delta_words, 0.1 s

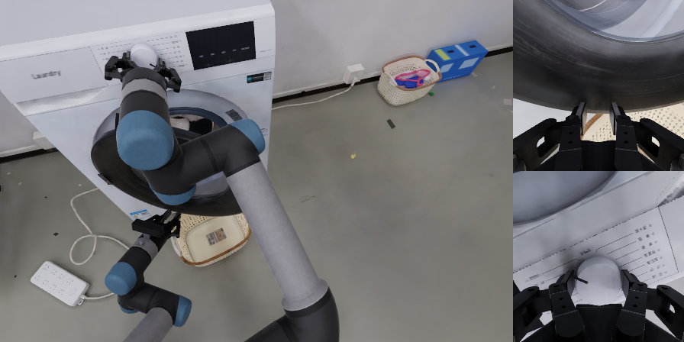R -238 389 502, -28 23 93, -90 -40 -17, 54. L -297 924 367, 24 49 84, 96 0 -27, 28. Camera 1196, 0 86 51, 100 0 0

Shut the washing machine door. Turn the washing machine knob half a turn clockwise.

R right 0 tipaway 0 open 1 L right 5 away 17 ccw 3 close 1
